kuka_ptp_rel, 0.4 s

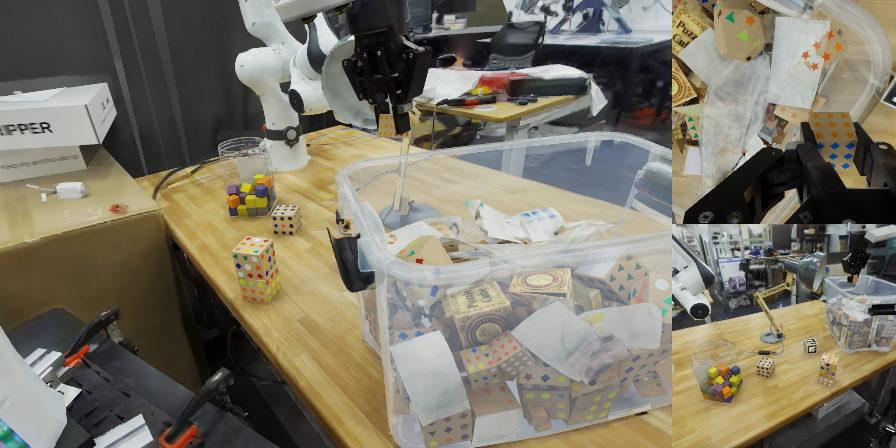R joints -5 -5 -18 -130 -11 130 1, 474 -234 346, 3 -14 -99, 33 94 -12, 30. Camera -10 -472 490, 72 51 -48, 54 -84 -7

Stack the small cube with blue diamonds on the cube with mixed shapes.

PTP_REL {A1 0.72, A2 -4.25, A3 4.03, A4 -4.87, A5 -2.50, A6 0.56, A7 14.31}
GRIP(0.4)
